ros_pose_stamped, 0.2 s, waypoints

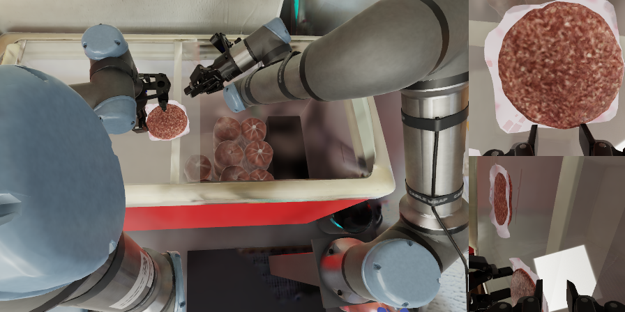R 540 75 4, -22 81 -54, 14 -52 -84, 26. L 447 214 1, 0 0 -100, -100 -8 0, 45. Camera 56 41 722, 35 -10 -93, -10 -99 7
right_pose: {position: {x: 0.5403, y: 0.0753, z: 0.0040}, orientation: {x: -0.871, y: -0.113, z: 0.063, w: 0.475}}
right_gripper: {position: 0.0260}
left_pose: {position: {x: 0.4470, y: 0.2139, z: 0.0013}, orientation: {x: 0.733, y: -0.680, z: -0.001, w: 0.002}}
left_gripper: {position: 0.0446}

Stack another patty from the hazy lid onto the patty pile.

right_pose: {position: {x: 0.5403, y: 0.0751, z: 0.0037}, orientation: {x: -0.870, y: -0.113, z: 0.063, w: 0.475}}
left_pose: {position: {x: 0.4484, y: 0.1984, z: 0.0021}, orientation: {x: 0.733, y: -0.681, z: -0.001, w: 0.002}}
left_gripper: {position: 0.0438}
